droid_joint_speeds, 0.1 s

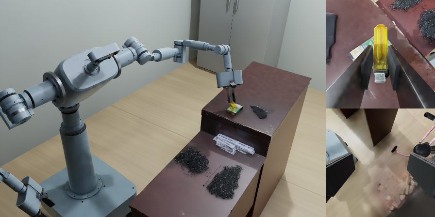R joints 95 -2 -68 -117 95 49 -35, 469 -467 141, 30 37 -88, 80 -59 2, 88. L joints -107 -16 53 -102 -92 74 30, 631 702 239, 42 -26 -87, -53 -85 0, 23. Base. Camera 1505 -868 1374, -56 61 -56, 74 67 0

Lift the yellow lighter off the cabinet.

[0.00, 0.00, 0.00, 0.00, 0.00, 0.00, 0.00, 0.00, 0.00, 0.00, 0.00, 0.00, 0.00, 0.00, 0.00, 0.80, 0.000, 0.000, 0.00]
